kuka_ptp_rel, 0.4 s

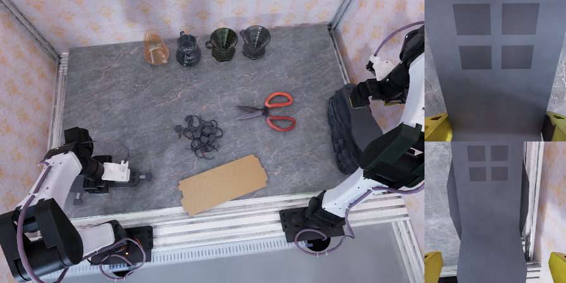R joints -32 106 106 -88 2 -29, 291 -490 201, 1 -4 -100, -6 -100 4, 80. L joints 15 83 42 -50 0 107, 202 347 36, -2 0 -100, -100 8 2, 65. Camera -4 3 878, 33 -2 -94, -11 -99 -2

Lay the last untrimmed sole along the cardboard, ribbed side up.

R: GRIP(81.2)
L: PTP_REL {A1 0.11, A2 -0.43, A3 1.72, A4 -0.90, A5 0.06, A6 0.13}
L: GRIP(25.1)
